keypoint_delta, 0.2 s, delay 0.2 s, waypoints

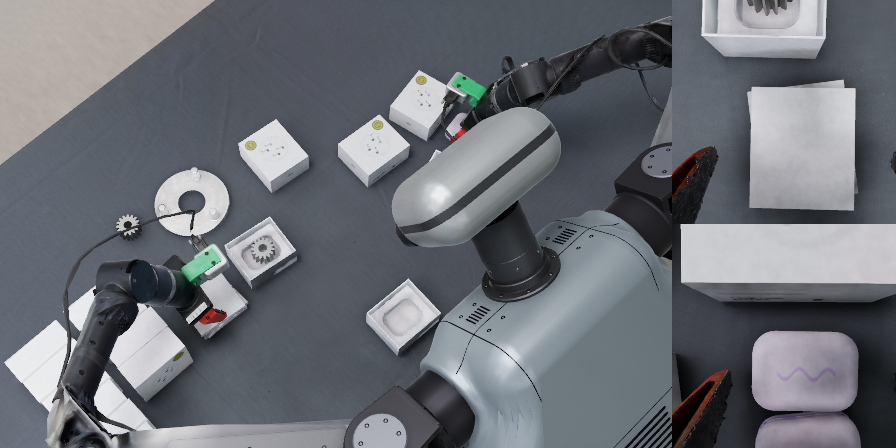R 248 1358 855, -34 91 25, 58 -1 81, 84. L -220 1315 493, 34 90 25, 60 0 -80, 91. Camera 1390, 0 90 43, 100 0 0

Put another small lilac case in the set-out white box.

R500515499501499503495501495 L500500499502501496497501504
